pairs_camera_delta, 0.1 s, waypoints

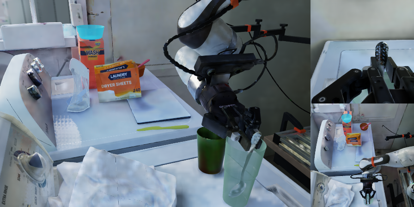R 182 74 542, 28 59 -75, -96 11 -27, 16. Camera 445, 0 -92 -39

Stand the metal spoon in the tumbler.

position x=+3 y=+0 z=+2 rotation rx=-0.3 ry=+0.0 rz=-0.2 grip=-16
